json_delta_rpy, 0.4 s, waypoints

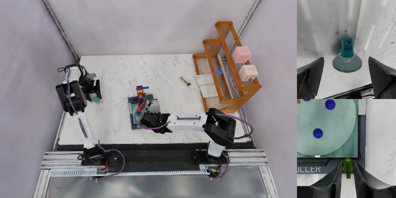R 208 4 45, 68 11 -72, 17 -99 1, 18. L 381 384 29, -3 -30 -95, 8 -95 30, 71. Camera -167 28 953, 50 0 -87, -1 -100 -1

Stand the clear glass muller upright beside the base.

{"right": {"rotation": {"roll": -0.1, "pitch": -0.1, "yaw": 0.0}, "grip": 0.22}, "left": {"position": {"x": -2.6, "y": -0.4, "z": 2.3}, "rotation": {"roll": 0.3, "pitch": -0.3, "yaw": 0.0}, "grip": 0.21}}
